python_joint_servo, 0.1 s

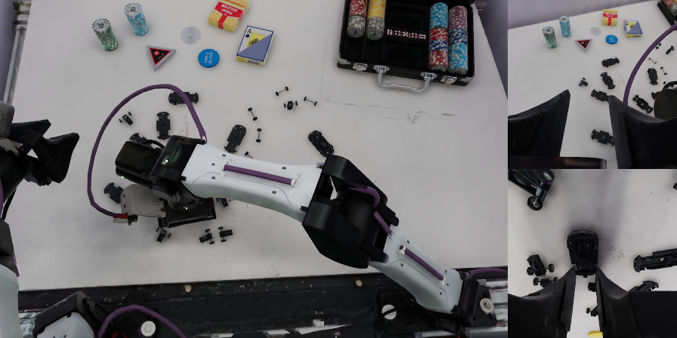R joints 64 140 119 -64 -3 -34, 211 110 14, -1 11 -99, 99 14 0, 27. L joints 27 47 34 -3 50 10, 291 315 229, 90 -41 -18, -41 -91 4, 47. Camera -24 28 803, 37 -2 -93, -7 -100 0
right.servo_j([1.122, 2.447, 2.081, -1.122, -0.045, -0.588])
right.gripper.move(0.027)
left.servo_j([0.471, 0.823, 0.588, -0.047, 0.879, 0.179])
left.gripper.move(0.047)

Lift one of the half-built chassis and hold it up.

right.servo_j([1.061, 2.135, 1.785, -0.964, -0.161, -0.621])
right.gripper.move(0.016)
left.servo_j([0.263, 0.835, 0.529, 0.122, 1.072, 0.108])
